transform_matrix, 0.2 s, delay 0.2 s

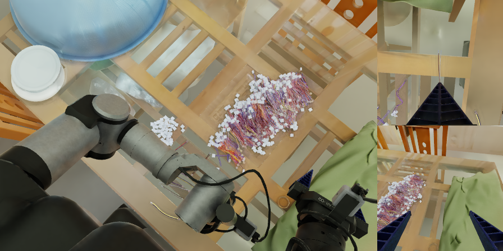R 446 -216 230, 83 13 -55, 17 -99 2, 103. L 237 -83 38, 2 -27 -96, -100 -9 1, 1. Camera 200 -2 996, 17 15 -97, 67 -74 0
right matrix: 0.535 0.167 0.828 0.446 0.111 -0.986 0.127 -0.216 0.838 0.025 -0.546 0.230; gripper: 0.103
left matrix: 0.086 -0.996 0.017 0.237 -0.959 -0.087 -0.271 -0.083 0.271 0.007 -0.963 0.038; gripper: 0.001

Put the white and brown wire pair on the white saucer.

right gripper: 0.100
left matrix: 0.080 -0.997 0.022 0.238 -0.957 -0.083 -0.279 -0.086 0.279 0.002 -0.960 0.047; gripper: 0.000
